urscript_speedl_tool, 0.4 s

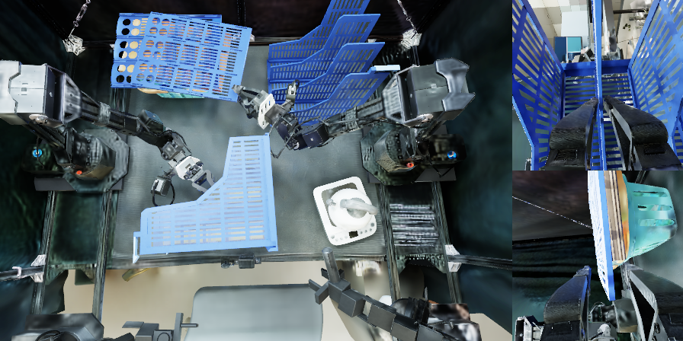R -49 697 378, -73 7 67, 6 100 -4, 33. L -90 698 85, 66 0 -75, 1 100 1, 3. Camera 862, 1 98 22, 100 -1 0

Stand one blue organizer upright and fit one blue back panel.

speedl(in_tool([0.012, 0.001, 0.033, 0.08, -0.31, -0.01]), a=5) # right
rq_move(129) # right
speedl(in_tool([0.000, 0.000, 0.000, 0.00, 0.00, 0.00]), a=5) # left
rq_move(255) # left
